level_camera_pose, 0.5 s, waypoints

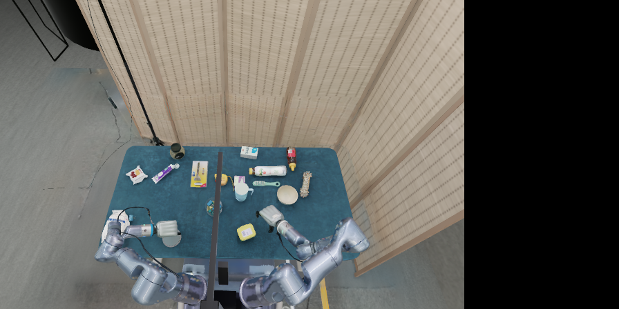R 159 1222 402, -39 88 -27, -58 -1 81, 83, tips -32 80 125, -43 150 130, -41 81 83, -52 85 62, -65 76 51. L -322 1361 389, 0 100 1, 97 0 22, 0, tips -16 100 97, -3 110 139, 11 77 95, 23 85 78, 40 86 69. Camera 1365, 0 83 56, 100 0 0
R540806351461588473442499581083t500500500i500500500m500500500r500500500l500500500 L419840347500600501597500522000t500500500i500500500m500500500r500500500l500500500

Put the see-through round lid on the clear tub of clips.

R540806351462588473441499581088t500501500i500499500 L419841347500600501597500522000t500500501
